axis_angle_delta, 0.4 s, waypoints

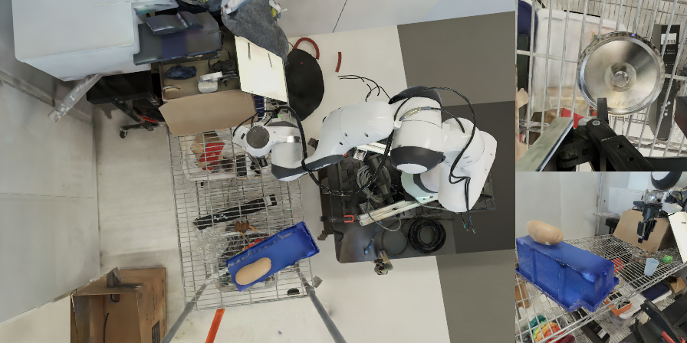R 620 -133 111, -1 -2 -100, -25 97 -2, 57. Camera 633 78 1524, 0 -9 -100, -100 4 0

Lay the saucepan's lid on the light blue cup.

position: 0.1 -1.1 -0.1; rotation: 0.87 -0.49 -0.01 1.1; gripper: 5.7
